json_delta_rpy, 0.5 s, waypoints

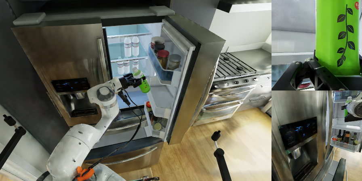R 457 -257 571, 37 -93 3, 92 36 -15, 60. Camera -228 -106 1097, 72 -12 -68, -16 -99 0

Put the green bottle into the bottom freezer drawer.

{"arm": {"position": {"x": -22.0, "y": 20.5, "z": 13.0}, "rotation": {"roll": 1.6, "pitch": 0.7, "yaw": -2.0}, "grip": 0.24}}
